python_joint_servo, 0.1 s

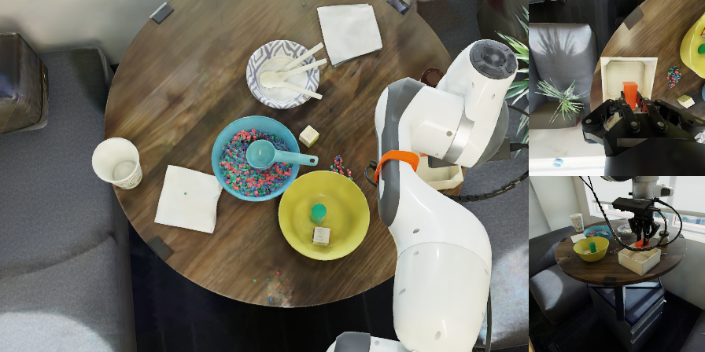R joints -16 30 -8 -86 5 116 -26, 642 -269 100, -1 1 -100, -1 100 1, 29. Camera 299 90 1255, 25 -3 -97, -11 -99 0
arm.servo_j([-0.286, 0.528, -0.143, -1.503, 0.086, 2.025, -0.459])
arm.gripper.move(0.029)

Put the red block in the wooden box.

arm.servo_j([-0.285, 0.554, -0.141, -1.524, 0.090, 2.082, -0.461])
arm.gripper.move(0.000)
